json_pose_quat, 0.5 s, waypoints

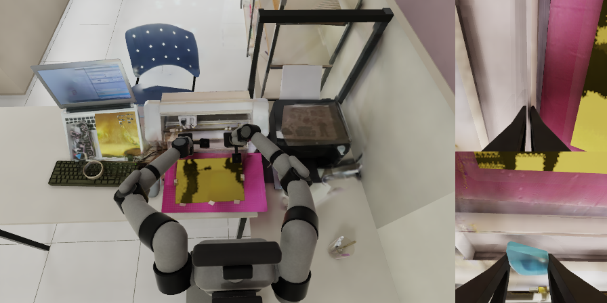R 596 -43 128, 41 3 -91, -5 100 1, 35. L 569 181 115, 28 0 -96, -96 -2 -28, 4. Camera -89 31 1206, 51 -3 -86, -4 -100 2
{"right": {"position": [0.596, -0.043, 0.128], "rotation": [0.211, -0.025, 0.977, 0.008], "gripper": 0.035}, "left": {"position": [0.569, 0.181, 0.115], "rotation": [0.099, -0.706, 0.695, -0.097], "gripper": 0.004}}

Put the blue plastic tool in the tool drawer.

{"right": {"position": [0.596, -0.042, 0.108], "rotation": [0.208, -0.026, 0.978, 0.012], "gripper": 0.030}, "left": {"position": [0.567, 0.181, 0.113], "rotation": [0.093, -0.706, 0.696, -0.092], "gripper": 0.000}}
